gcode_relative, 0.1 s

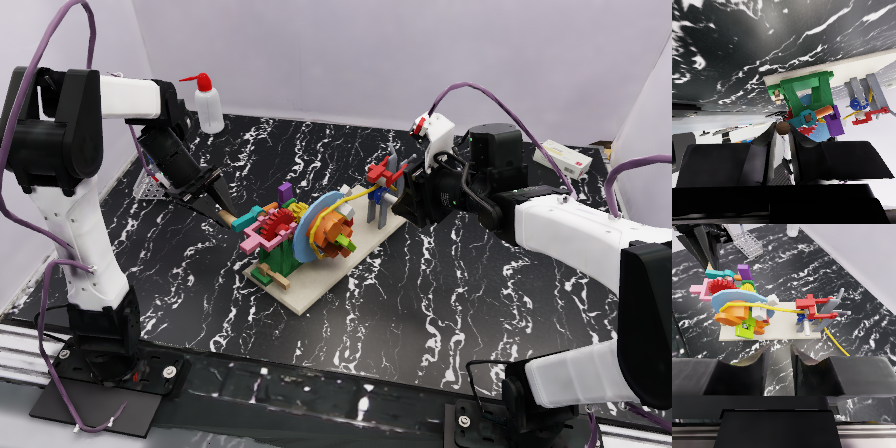R 285 -96 176, 53 77 -37, 83 -55 5, 33. L 257 209 109, -9 -53 -84, 84 -50 22, 18. Camera -351 -97 716, 71 13 -69, 18 -98 0

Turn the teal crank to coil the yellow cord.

T1 G91 G1 X0.0 Y0.0 Z0.0 A0.0 B0.0 C0.0 S33.4
T2 G91 G1 X0.0 Y0.0 Z0.0 A0.0 B0.0 C0.0 S0.0
